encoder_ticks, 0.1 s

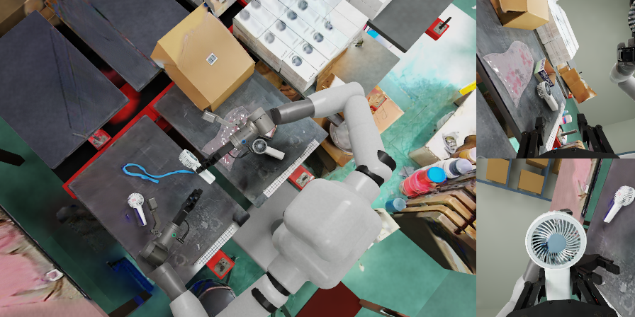R joints 60 42 -67 -109 140 24 -13, 405 106 304, 20 96 -21, 30 -26 -92, 28. L joints -6 58 15 -92 -88 57 -47, 379 170 169, 19 -97 -17, -35 -23 91, 44. Camera 177 160 1357, 15 -15 -98, -74 -68 0
2725,2522,1280,809,3646,2323,1904,28,1983,2710,2218,1002,1044,2702,1514,44

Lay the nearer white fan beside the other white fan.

2725,2522,1280,809,3646,2323,1904,15,1933,2752,2245,992,1174,2695,1650,44
